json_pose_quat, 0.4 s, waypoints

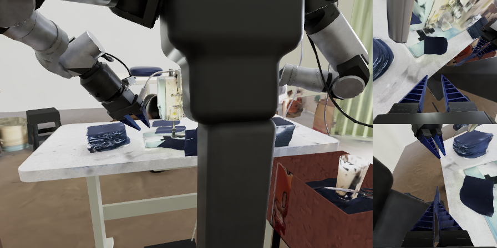R 90 29 107, -16 79 -59, 95 -3 -31, 9. L 127 213 112, 31 -58 -75, -55 -76 36, 38. Camera -610 235 331, 94 -21 -28, -22 -98 0
{"right": {"position": [0.090, 0.029, 0.107], "rotation": [0.402, -0.686, -0.568, -0.213], "gripper": 0.009}, "left": {"position": [0.127, 0.213, 0.112], "rotation": [0.259, 0.907, -0.233, 0.238], "gripper": 0.038}}

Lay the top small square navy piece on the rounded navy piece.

{"right": {"position": [0.100, 0.042, 0.073], "rotation": [0.356, -0.684, -0.574, -0.274], "gripper": 0.000}}
